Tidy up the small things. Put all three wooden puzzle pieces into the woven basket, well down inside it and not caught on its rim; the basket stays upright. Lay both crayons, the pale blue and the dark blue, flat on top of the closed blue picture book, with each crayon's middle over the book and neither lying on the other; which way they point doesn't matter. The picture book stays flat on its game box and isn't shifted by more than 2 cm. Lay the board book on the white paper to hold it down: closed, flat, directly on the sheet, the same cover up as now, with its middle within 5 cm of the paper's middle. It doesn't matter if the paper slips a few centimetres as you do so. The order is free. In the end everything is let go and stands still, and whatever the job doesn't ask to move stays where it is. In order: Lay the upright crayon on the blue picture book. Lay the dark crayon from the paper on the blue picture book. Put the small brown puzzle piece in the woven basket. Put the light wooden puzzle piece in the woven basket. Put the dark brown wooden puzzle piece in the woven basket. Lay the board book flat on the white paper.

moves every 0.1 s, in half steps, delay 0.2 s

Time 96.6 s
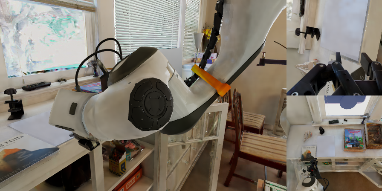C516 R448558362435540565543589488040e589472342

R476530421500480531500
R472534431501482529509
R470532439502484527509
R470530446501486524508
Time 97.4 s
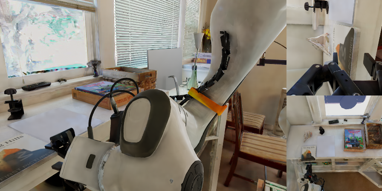C516 R444568346418522553520597491050e581474339

R479506473504492509500
R479506473504492509500
R479508473503492511500
R477510472503492511500
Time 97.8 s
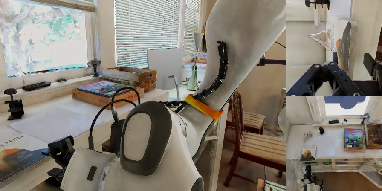C516 R443570344416519551517598491050e578476338

R478508475502492508500
R481506477503494507500
R482500480502496504500
R483496482502496504500
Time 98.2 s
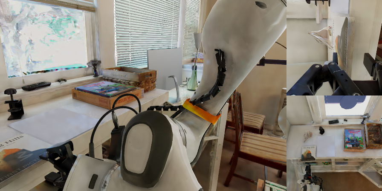C516 R442572343415516550514599491050e576476338

R483494482502496504500
R483494482502496504500
R485498486
R489500491
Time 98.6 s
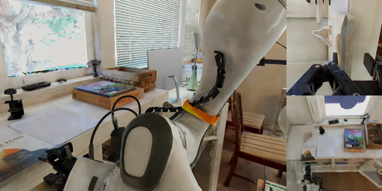C516 R441571342414515549513599492050e576477338

R493502496
hold
hold
hold
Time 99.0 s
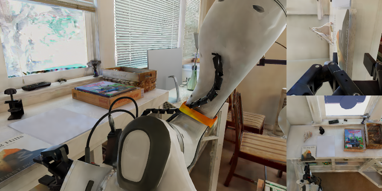C516 R440571340414514548512599493050e575477337

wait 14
R484506511506500506500
R468514520507500511500
R467518519507500511500
R459524521506500506493
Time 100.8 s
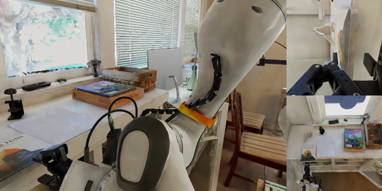C516 R439570341413511548509599494050e573478337

R453522518503500502493
R452516517502500501495
R454512516
R462514512
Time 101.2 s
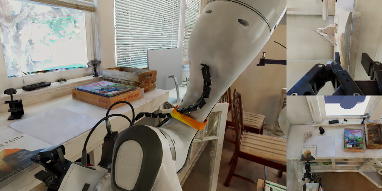C516 R435572344413507548506600497043e569480338

R466514509498500499495
R469516509498500499495
R469516509499500497495
R469516509
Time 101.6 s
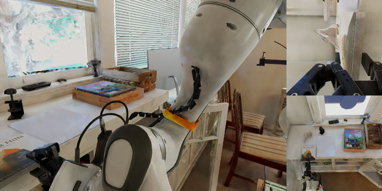C516 R431571346413506549505600497038e567481338

R469514509
R472514506
R476514504
R480514502
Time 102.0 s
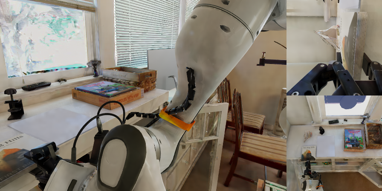C516 R429571347413505550504600497038e566482338

R481514500
R486514500
R491512499
R496508495
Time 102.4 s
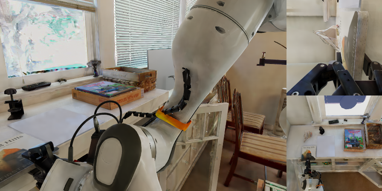C516 R427573348413507549505600496038e564483339

R499502494
R500498496
R502496497
R504496498
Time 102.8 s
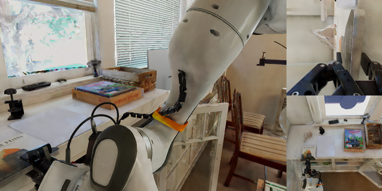C516 R426574348413507549506600496038e563484338

R503498499
R504498500
R503498502
R503498502
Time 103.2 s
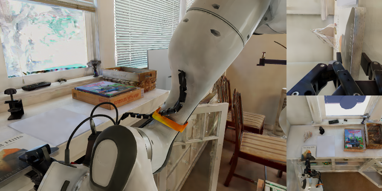C516 R426573347413507549506600497038e563484338

R503498502
R504498500
R504498500
R504498500
R504498500
R504498500
R504498500
R504498500
R503498502
R503498502
R503498502
R505498503500500500462
R505496503500500500462
R503498502500500500465
R503498502500500500474
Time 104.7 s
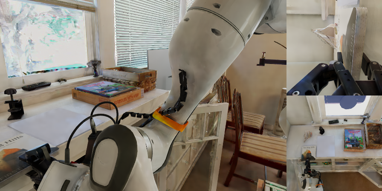C516 R427573348413507549506600497026e564483338

R501496503499500502484
R500498500500500500484
R500498500500500500484
R503472507
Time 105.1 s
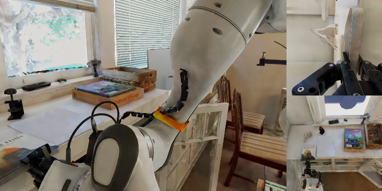C516 R427573348413507548507600497016e566482339

R504448512
R506426544498504496490
R507408575494506494490
R508418597494510491490
R507434606492510490490
R506452605493510489490
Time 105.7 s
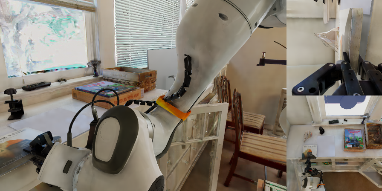C516 R428565355414512550510599494016e570480341

R500468575495508492490
R495470572495508492490
R491470575495508492490
R487466586494508491490
